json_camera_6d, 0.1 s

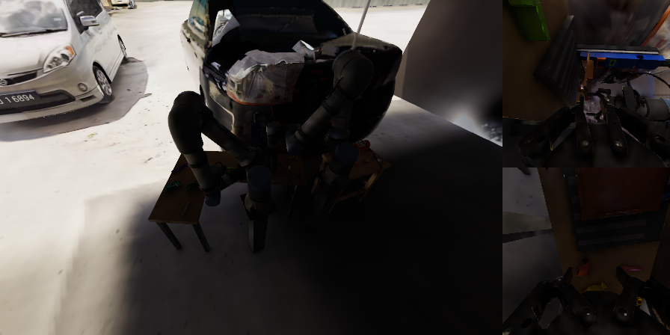R 166 -22 1245, 14 67 72, 12 -74 66, 87. L -13 -1 1207, 74 -44 51, 0 -76 -65, 35. Camera 1448, 0 -70 -71
{"right": {"position": [0.166, -0.022, 1.245], "rotation": [-0.983, 0.005, 0.185, 0.121, -0.738, 0.664], "gripper": 0.087}, "left": {"position": [-0.013, -0.001, 1.207], "rotation": [-0.673, -0.478, 0.565, 0.000, -0.763, -0.646], "gripper": 0.035}}

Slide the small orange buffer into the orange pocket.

{"right": {"position": [0.175, -0.009, 1.233], "rotation": [-0.921, -0.033, 0.387, 0.303, -0.684, 0.663], "gripper": 0.087}, "left": {"position": [-0.013, -0.001, 1.207], "rotation": [-0.672, -0.479, 0.564, 0.000, -0.762, -0.647], "gripper": 0.035}}
